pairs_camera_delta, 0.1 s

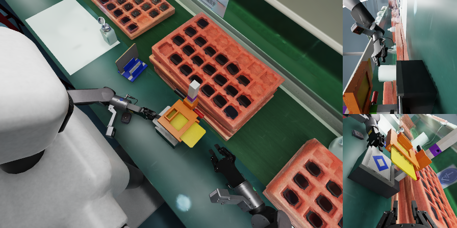R 158 131 706, -47 -74 48, 52 -68 -52, 25. L -56 19 824, 93 35 -13, 0 35 94, 21. Camera 851, 0 -34 -94

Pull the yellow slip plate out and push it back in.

R: position x=-22 y=+30 z=-15 rotation rx=+10.9 ry=+14.4 rz=-1.4 grip=-1 | L: position x=+0 y=+0 z=+0 rotation rx=+0.1 ry=-0.1 rz=+0.0 grip=+1
